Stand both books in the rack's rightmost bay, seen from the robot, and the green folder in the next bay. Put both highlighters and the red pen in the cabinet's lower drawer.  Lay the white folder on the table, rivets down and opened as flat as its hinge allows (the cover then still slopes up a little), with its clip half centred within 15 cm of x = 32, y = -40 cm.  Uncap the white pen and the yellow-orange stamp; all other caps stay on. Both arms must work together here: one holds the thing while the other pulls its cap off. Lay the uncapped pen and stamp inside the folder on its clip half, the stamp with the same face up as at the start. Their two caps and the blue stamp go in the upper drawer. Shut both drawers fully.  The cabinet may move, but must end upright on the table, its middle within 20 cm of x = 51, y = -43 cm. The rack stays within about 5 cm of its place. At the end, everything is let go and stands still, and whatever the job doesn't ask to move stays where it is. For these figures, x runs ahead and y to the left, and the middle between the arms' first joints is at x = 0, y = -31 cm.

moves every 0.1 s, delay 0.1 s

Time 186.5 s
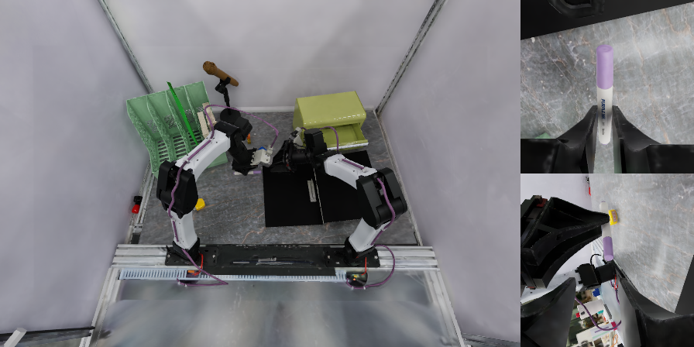C561 R501698369410538519537593491041 L480711369540591489481496402011

R496495495498496502500 L508482499502499495490
R497497496498497501500 L506487499502499496490
R498498497 L503494499
R498499499 L500501498
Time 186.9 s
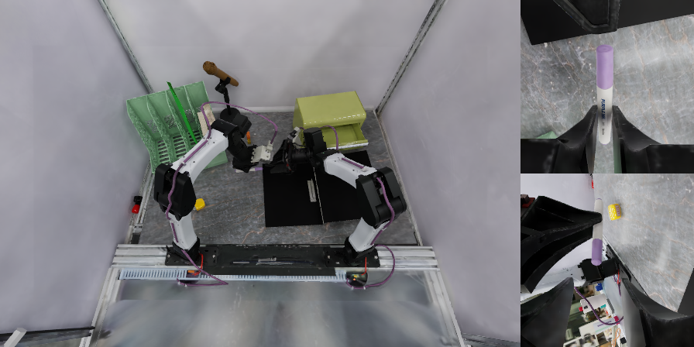C561 R500697368408537516536593491046 L482705369545589492483500402011

L499505499
L499505500
L499505500
L499505500
L499505500
L499505500
L499505500
L499505500
L499505500
L499504500
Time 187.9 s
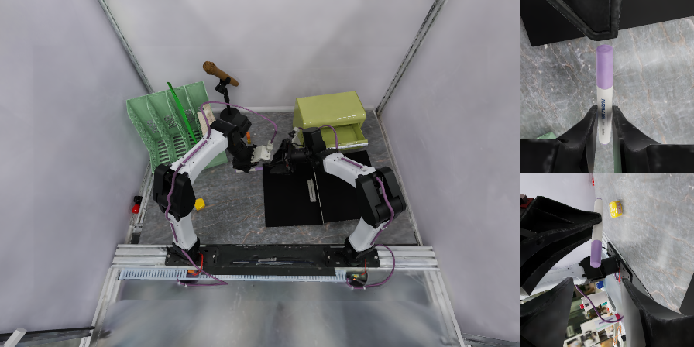C561 R500697368408537515536593490046 L482705368546589492483500401011

L499503501
L500502501
L500502501
hold
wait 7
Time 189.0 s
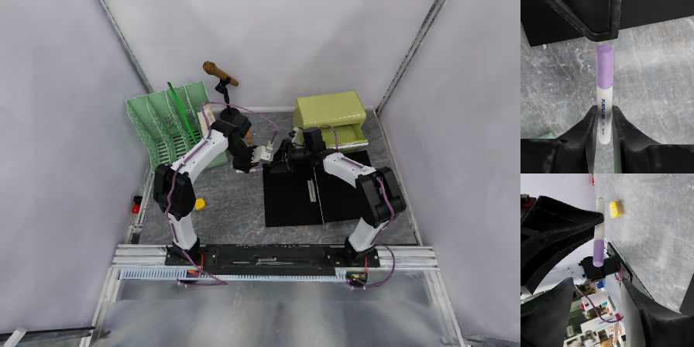C561 R500697368408537515536593490046 L482706368546589492483500401011

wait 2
R490502504501501500500
R480504507502502501500
R473507506501501501500
R470509504500500501500
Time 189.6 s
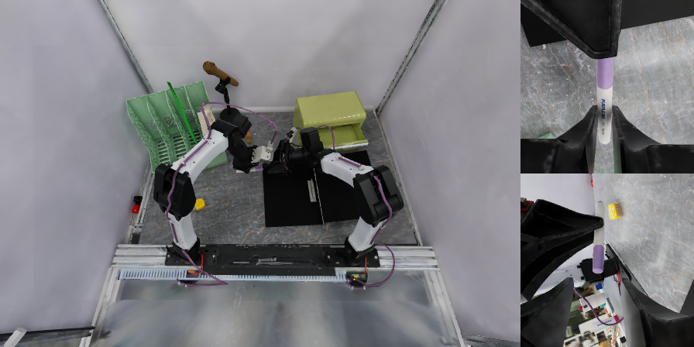C561 R497698368408538514537593491046 L482706368545589492483499401011

R480503505
R490498505
R498494505501503502500
R500494505501503502500
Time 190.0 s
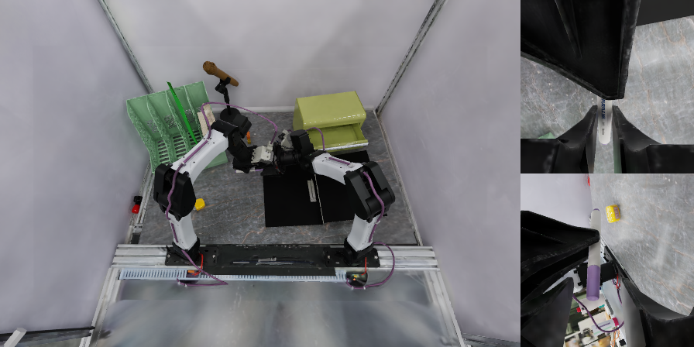C561 R491701368408538513537592491046 L482706368545589492483499401011

R500494504501502502460
R501495503501502501460
R501496502500501501466
R501496501500501501490
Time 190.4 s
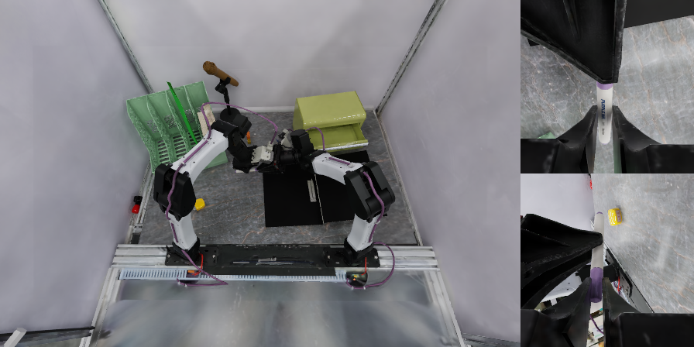C561 R490701369408537514536593491010 L482706368545589492483500401011

R501497501500501501490
R501497501501501501490
R501497501
R501497500 L500500500500501500490
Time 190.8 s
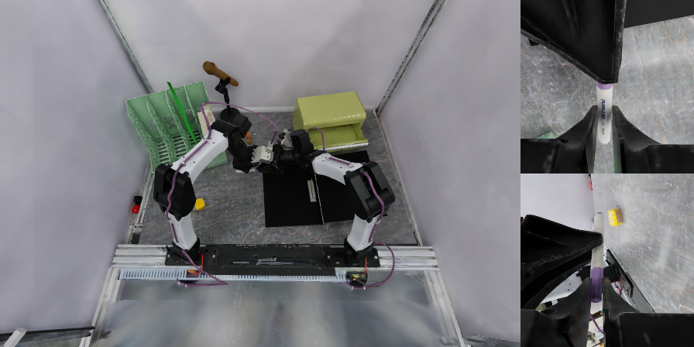C561 R490701369408538514536593490010 L482706369545589492483500401011

R504496498501499500490 L497501500
R508496496 L494502501500502499490
R513494494 L488505502
R518492491500498500490 L483507502
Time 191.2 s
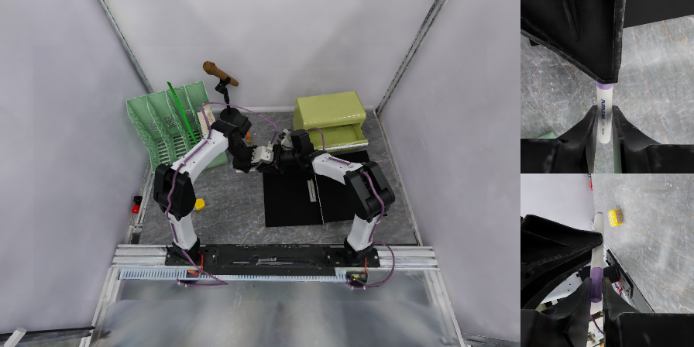C561 R490701369408538514536593490010 L482706369545589492482500402011

R524487493 L475509502
R528482495501499501490 L465510504500498503490
R523482495 L463508504500497507490
R514488492500497501490 L476499502501498504490
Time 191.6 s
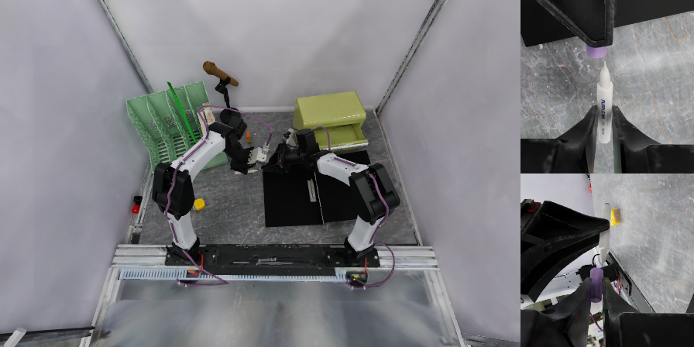C561 R496698370409537518536593491010 L477710369547587489482498402011

R505503486497495499490 L492492501503501501490
R501511485495495498490 L497491499503501500490
R501512486495495498490 L497491499503501500490
R501512487494495498490 L497491499
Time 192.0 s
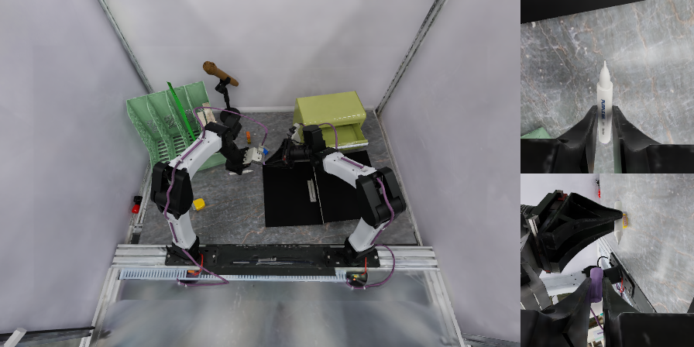C561 R499694371408534520534594494010 L474712370545589490484497401011

R501510488495496498490 L497491498
R501508491496497498490 L498492498
R500507495497499498490 L498494498
R499504497 L499498499
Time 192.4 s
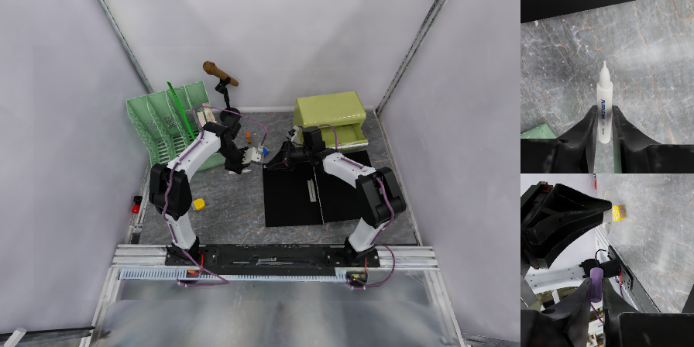C561 R499696369408536516535593492010 L473710370546589492483499402011

R499502499
L500502500
hold
R500501502
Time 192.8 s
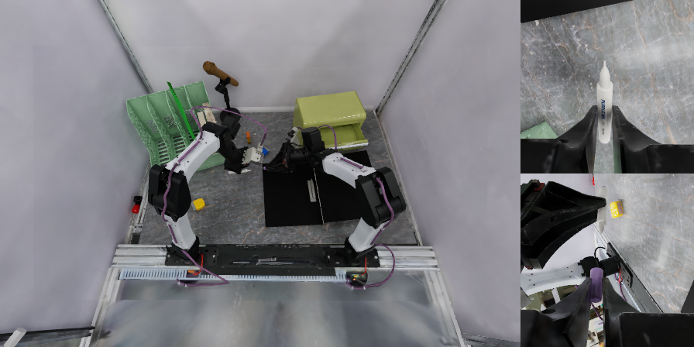C561 R499696368408537515536593491010 L473709369546589492483500402011

R500501502
R500501502
R500501502
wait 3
R510503519514497495490
R521505536528494489490
R536500557534496483490
R548494569536500479490
R561490564531506474490
